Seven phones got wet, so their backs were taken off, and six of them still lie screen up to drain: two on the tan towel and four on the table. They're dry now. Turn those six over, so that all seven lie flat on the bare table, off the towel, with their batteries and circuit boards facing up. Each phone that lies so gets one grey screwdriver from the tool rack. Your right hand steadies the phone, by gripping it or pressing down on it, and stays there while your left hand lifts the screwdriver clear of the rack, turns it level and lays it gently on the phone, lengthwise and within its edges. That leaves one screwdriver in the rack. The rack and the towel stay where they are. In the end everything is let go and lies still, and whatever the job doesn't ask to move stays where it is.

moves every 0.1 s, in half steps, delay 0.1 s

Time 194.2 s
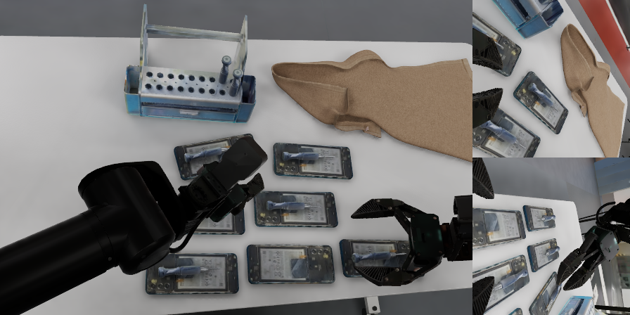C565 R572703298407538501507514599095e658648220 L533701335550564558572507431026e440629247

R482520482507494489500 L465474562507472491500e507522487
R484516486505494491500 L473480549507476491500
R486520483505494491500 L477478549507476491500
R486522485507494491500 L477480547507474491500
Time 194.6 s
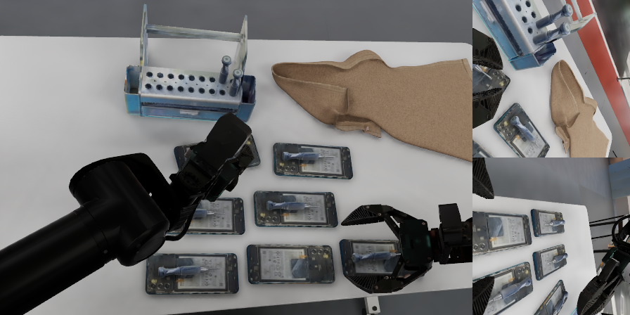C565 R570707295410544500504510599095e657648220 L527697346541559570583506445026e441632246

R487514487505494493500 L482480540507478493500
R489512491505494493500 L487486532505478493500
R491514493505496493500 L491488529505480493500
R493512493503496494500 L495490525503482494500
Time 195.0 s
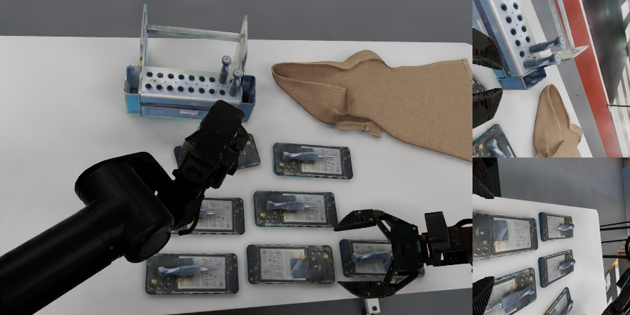C565 R567710293413549498501506600095e657649220 L524693353532553578591504460026e443635246

R493510495503496494500 L492492521503484494500
R496504498 L498492514504492496500
R496506498504498496500 L497496510504490498500
R498510498503496494500 L498492514504486496500
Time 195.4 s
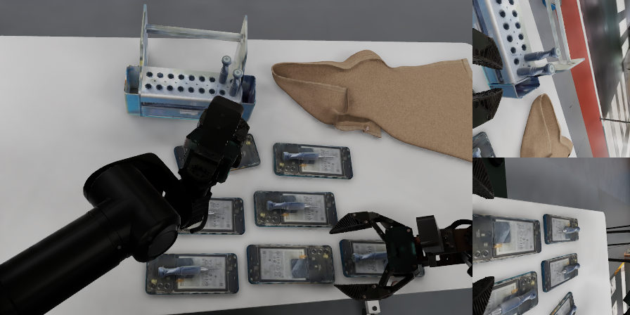C565 R567712292415552497499504600095e657649221 L522692356526551582595502468026e446638246

R498510496505496493500 L502494516504484496500
R498510498505496493500 L498494518506482495500
R498508496504496496500 L501496512504488496500
R498504498 L499498506502494498500
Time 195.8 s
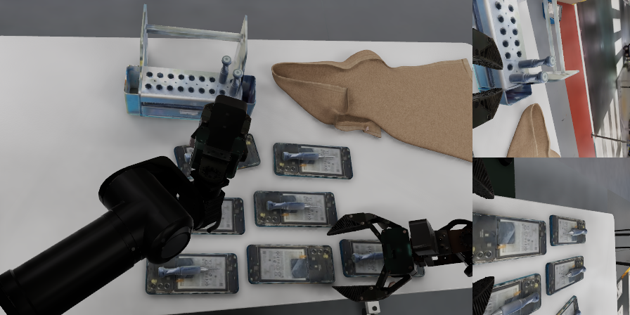C565 R566714291417555496496501600095e657649221 L523692359519548585598500478026e448640246

L497496506
L498498502
L500498502
L500496502
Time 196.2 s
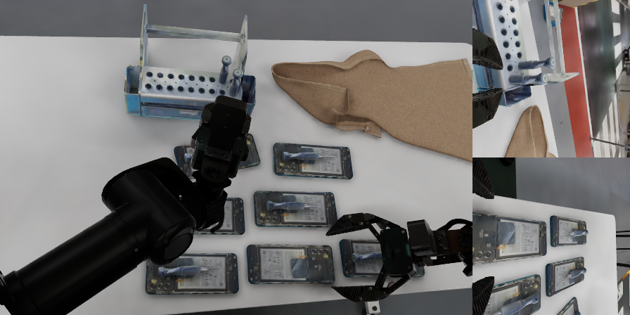C565 R566715291417556496496501600095e657649222 L522692359518548586598500479026e450641247

L500496502
L500496502
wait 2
R498512500 L504504520
R496522502 L506506536
R496524502 L506506538
R496520502500502502500 L503506530
R496512500 L502506518
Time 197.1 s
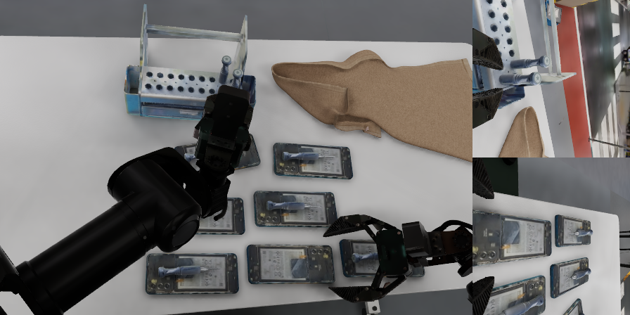C565 R566719292417555497496500600095e655650222 L524693365518547586598499480026e453642250

R498510498 L502502514
R498510500 L502502514
R498512500 L504500516
R498510500 L502502516
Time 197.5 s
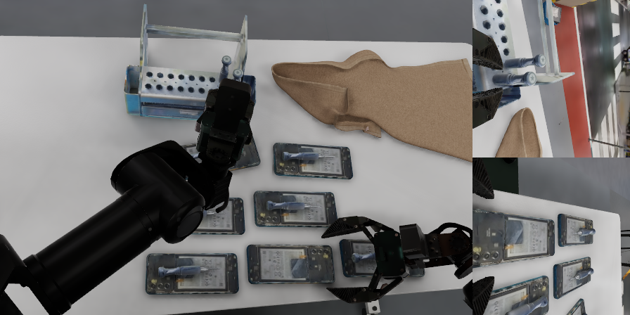C565 R566721292417555497496500600095e654651222 L524693368518547586598499480026e455642252

R498510500 L504500516
R498508502 L502500514
R498504502 L501500510
L500500504
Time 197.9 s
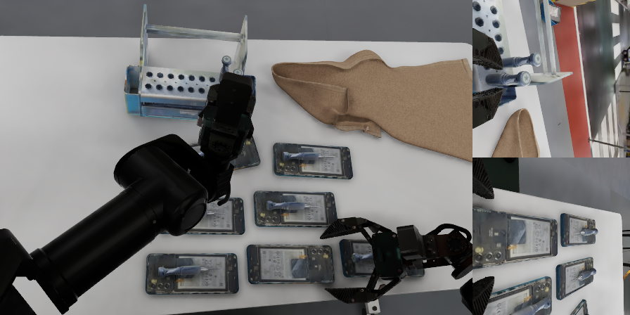C565 R566722292417555497496500600095e653651222 L525693371518547586598499480026e457642253

R498500500500502500461 L500500502500500500474
R498500500500500500461 L500500502500500500474
R498500498498500500465 L500500502500500500482
R500500498498500500479 L500500502500500500487
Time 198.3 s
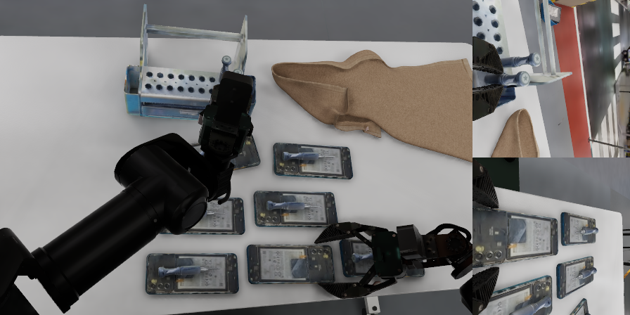C565 R566722292417555497497500600073e653652223 L525693371518547586598499480013e457642253

R500500500500500500483 L500500500500500500487
R500500500500500500483 L500500500500500500487
R500500500500500500483
L500482500
L500464500
L500436502
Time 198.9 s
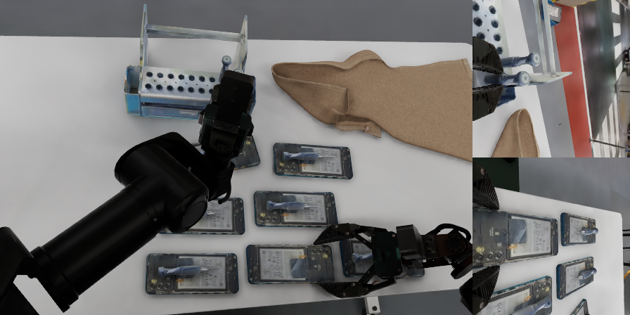C565 R566722292417555497497500600073e653652223 L525691371518548586598500480013e456641254

L500422502
L499442494495492491490
L498470484486484481490
L501498472481482476490
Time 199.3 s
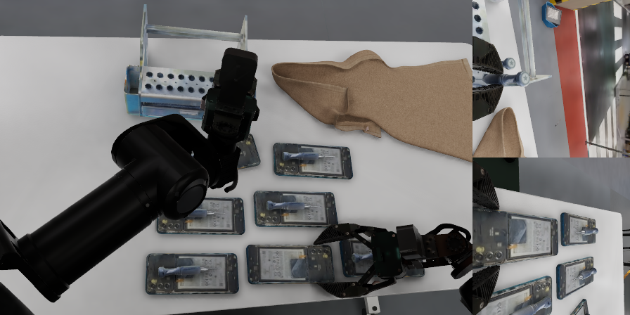C565 R566722292417555497497500600073e653652223 L524680370516551584599492486014e454639255

L504504467479482474490
L506512461477480474490
L508512461479480474490e515532476
L513520454479480474490e517536472
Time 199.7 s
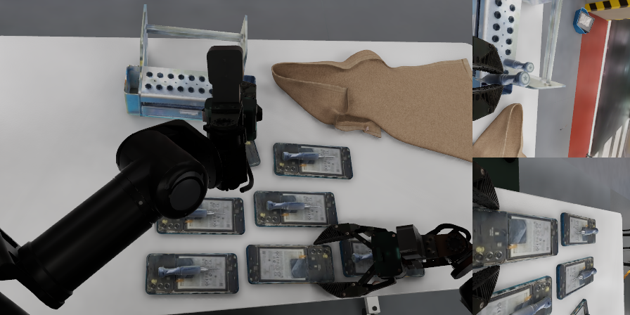C565 R566722292417555497497500600073e653652223 L525682363514561578596474503014e455642252

L514526448477478474490
L516528444477480474490
L520530441477480474490
L519534439475480475490
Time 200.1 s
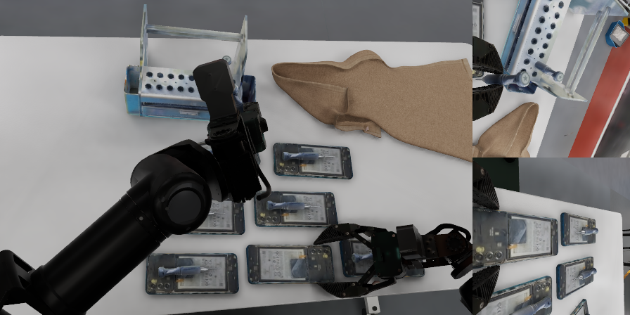C565 R566722292417555497497500600073e653652223 L527687352514570570588459523014e458649246

L525534435475480475490
L523532435475480477490
L529532432475482477490
L519520456484488486490
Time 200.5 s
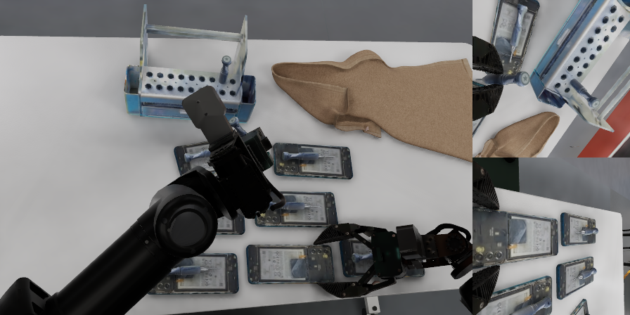C565 R566722292417555497497500600073e653652223 L532694340518579559576451543014e462654240

L519520454484488486490
L524522443482484482490
L523522451484488486490
L525520449482488486490
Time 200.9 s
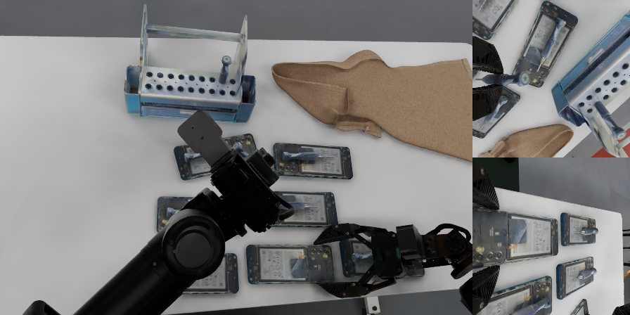C565 R566722292417555497497500600073e653652223 L536698330521583552566449555014e465658234

L524518443480484482490
L525518449484488486490
L523518449482486486490
L528518441478482482490
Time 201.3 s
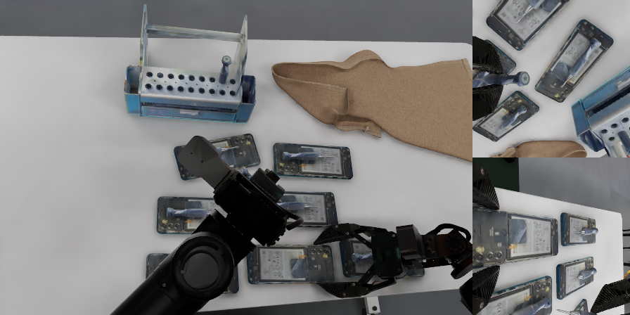C565 R566722292417555497497500600073e653652223 L539701321525586544554450568014e469662228

L525514451484488486490
L525514451482488486490
L528516443478482482490e515510472
L525512453484488486490e502504486
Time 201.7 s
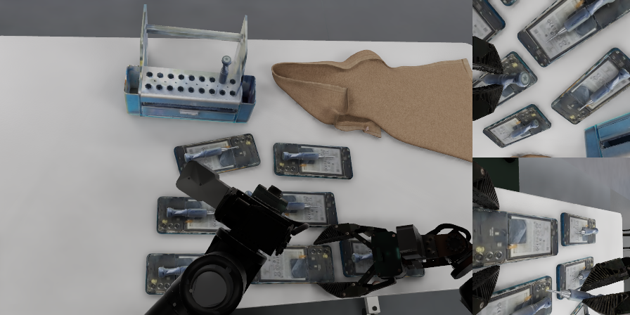C565 R566722292417555497497500600073e653652223 L544704311530588536539454580014e474664222

L525512453483488488490
L528516445476482485490
L535518438473480479490
L526518447476480481490e508504481
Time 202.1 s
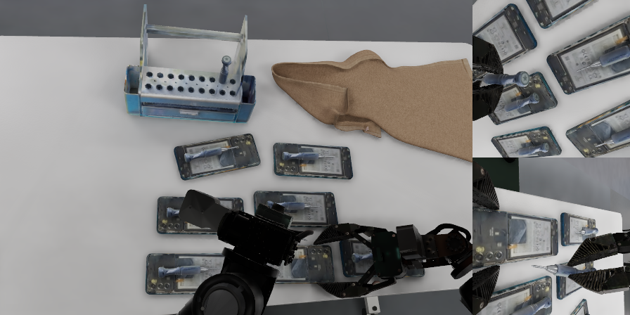C565 R566722292417555497497500600073e653652223 L550707301536589526525463590014e476666218

L514512466483486488490e490498499
L513512474485490492490
L516510478485486490490
L513514476485486490490
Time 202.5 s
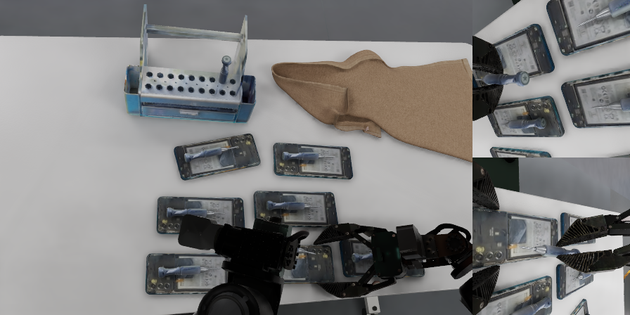C565 R566722292417555497497500600073e653652223 L553709296541589520512473595014e477666216

L508512481489492493490e481494510
L505512487489492493490e472492521
L502510496491492495490
L505512493491492495490
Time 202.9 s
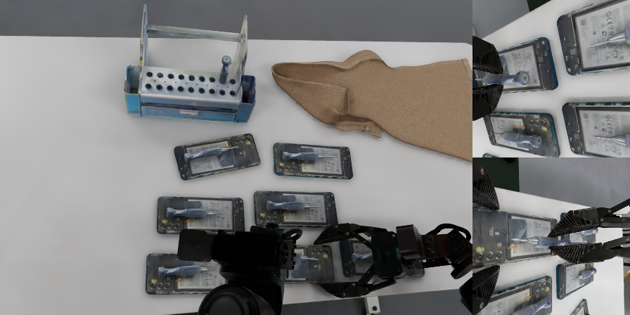C565 R566722292417555497497500600073e653652223 L554712293545588516504480598014e476666217

L505516491489492493490
L503516492489490493490e487496511
L499512494491492495490e478492519
L500502498
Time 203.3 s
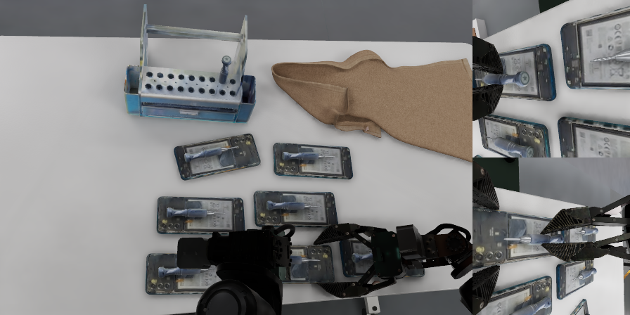C565 R566722292417555497497500600073e653652223 L554715292547587513497487599014e476666217

hold
L502498498
L502500496
L502500496
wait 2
L502506498
L502512498
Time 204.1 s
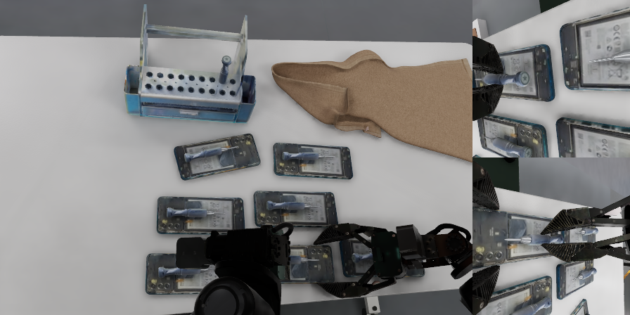C565 R566722292417555497497500600073e653652223 L554715292548587513497487599014e475665219

L502516498500498502490
L500512498
L502506500500500500514e485494514
L498502504500500500514e482492520
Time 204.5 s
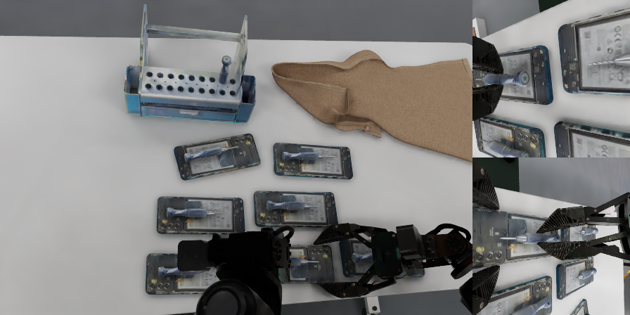C565 R566722292417555497497500600073e653652223 L555717291548587513497487599014e475665219

L495500507502500502512
L500498504502500500506
hold
hold
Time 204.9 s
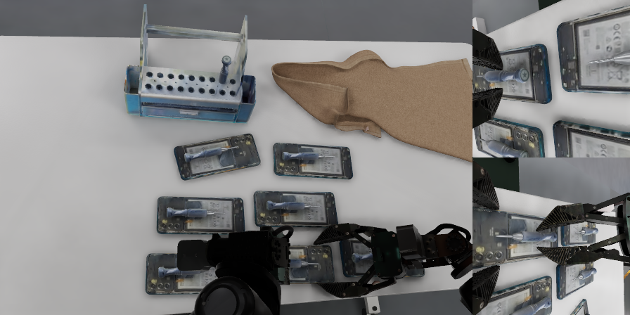C565 R566722292417555497497500600073e653652223 L554717292547587514497486599026e473664220

hold
hold
R500500500500500500522 L494474499
R500500500500500500522 L485450496
R500500500500500500519 L476434503502492500500
